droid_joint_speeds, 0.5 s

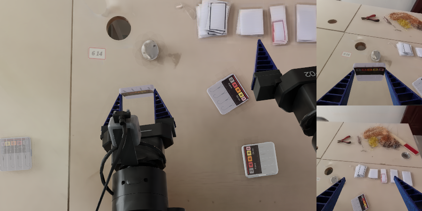R joints -11 -7 -6 -139 -14 86 -92, 442 -212 246, 82 13 -56, 15 -99 -2, 103. L joints -32 17 -77 -100 -38 90 -11, 374 21 86, 89 7 -45, 13 -98 11, 64. Camera 320 -14 721, 6 -1 -100, 1 -100 1

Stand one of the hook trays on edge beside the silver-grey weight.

[0.00, 0.00, 0.00, 0.00, 0.00, 0.00, 0.00, 0.00, -0.09, -0.09, -0.13, 0.41, -0.13, -0.20, -0.08, 0.78]
